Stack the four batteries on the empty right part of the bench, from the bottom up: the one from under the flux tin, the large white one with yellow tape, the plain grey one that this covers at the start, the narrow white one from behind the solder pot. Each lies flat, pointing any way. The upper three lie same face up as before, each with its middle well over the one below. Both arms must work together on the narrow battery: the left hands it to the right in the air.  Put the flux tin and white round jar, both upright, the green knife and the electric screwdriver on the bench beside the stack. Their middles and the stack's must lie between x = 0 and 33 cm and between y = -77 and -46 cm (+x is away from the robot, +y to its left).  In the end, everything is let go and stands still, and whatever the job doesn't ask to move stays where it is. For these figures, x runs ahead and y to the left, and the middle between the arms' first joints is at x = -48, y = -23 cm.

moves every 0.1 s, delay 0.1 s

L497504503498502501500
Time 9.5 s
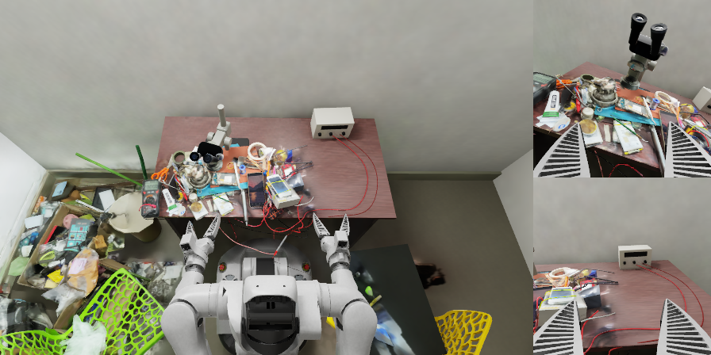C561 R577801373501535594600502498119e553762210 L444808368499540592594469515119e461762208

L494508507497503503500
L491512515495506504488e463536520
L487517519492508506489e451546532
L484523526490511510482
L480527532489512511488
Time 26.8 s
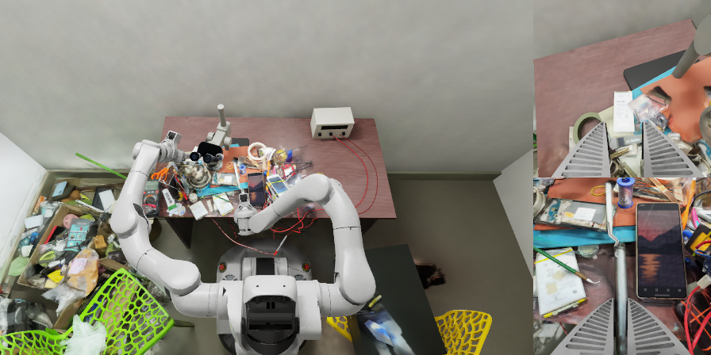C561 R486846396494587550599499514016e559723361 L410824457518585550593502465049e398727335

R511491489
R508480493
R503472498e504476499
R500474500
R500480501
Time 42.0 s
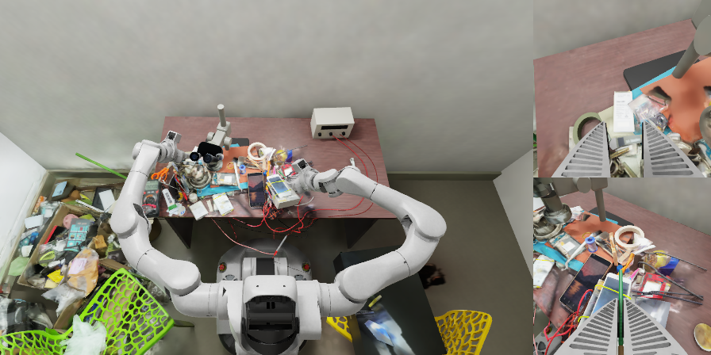C561 R537809421465581547579499561005e626732328 L410824457518585550593502465049e398727335

R564510531500513500496
R563512531500514499496e504511490
R562514532500514499496e501513495
R562522529498515499496
R561522529498515500496
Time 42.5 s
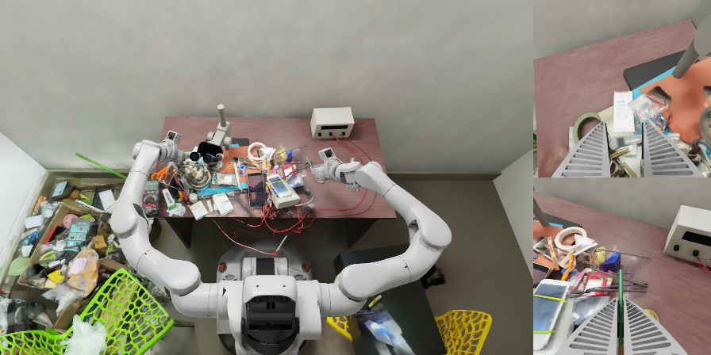C561 R568812437477581554591499541005e629735323 L410824457518585550593502465049e398727335

R557518534500515500496
R556519535500516500496
R555522534500516500496
R554522534500516500496
R547535529499514500496e483522518
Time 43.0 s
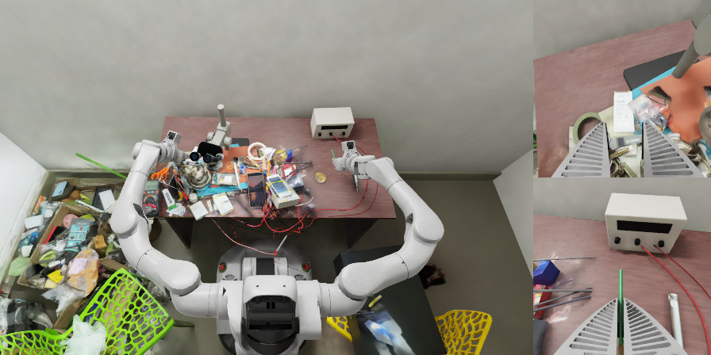C561 R597820454492581559599499514005e626738327 L410824457518585550593502465049e398727335

R538545525499512500496e480528518
R522556509498507500496
R509550503
R503536501
R501528499
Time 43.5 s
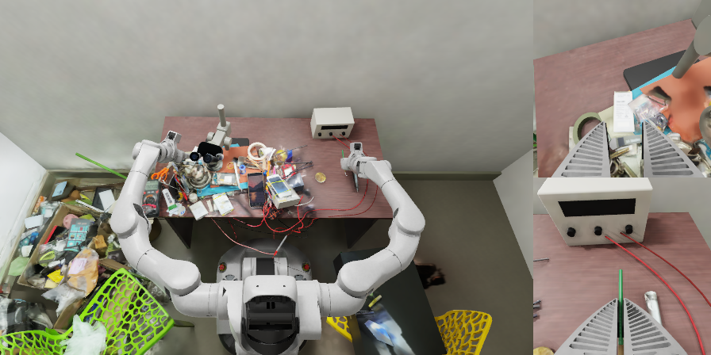C561 R611838462500581559600500500005e619748333 L410824457518585550593502465049e398727335

R500519499
R500515499
R500511499
R500509499
R500506499500500499514
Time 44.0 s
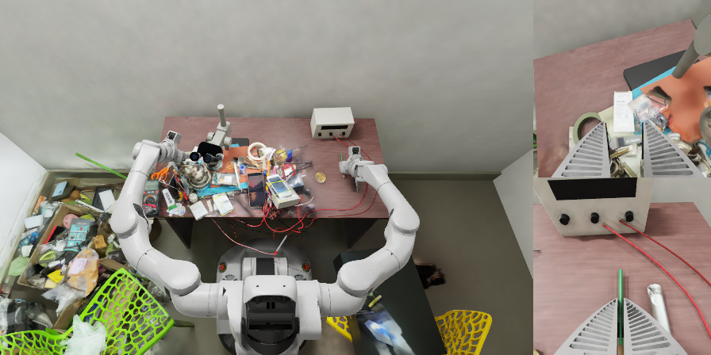C561 R611845462500581559600500500005e617751334 L410824457518585550593502465049e398727335

R501504499500500499511
R500503499500499499510
R500503499
R500503499
R500502500
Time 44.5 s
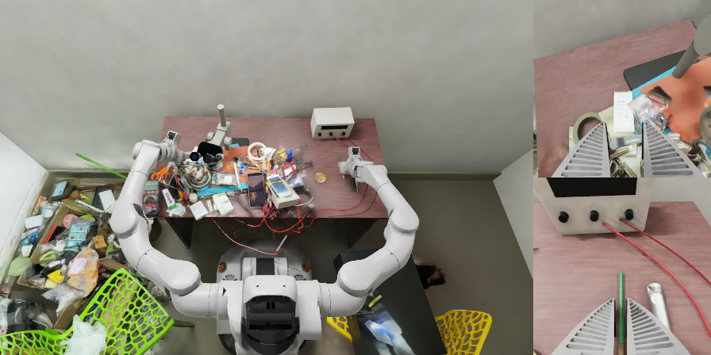C561 R611846462500581559600499500015e617751334 L410824457518585550593502465049e398727335

hold
hold
hold
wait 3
R500496499
R500491498
